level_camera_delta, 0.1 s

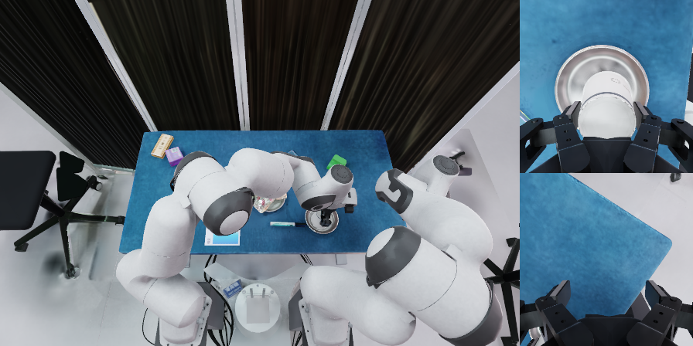R 503 1027 419, 0 100 3, 51 2 -86, 85. L 255 1130 433, 1 100 -2, -4 -2 -100, 58. Camera 1199, 1 88 48, 100 -1 0

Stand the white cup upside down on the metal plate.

R498500501501501501501 L508500507502499500501
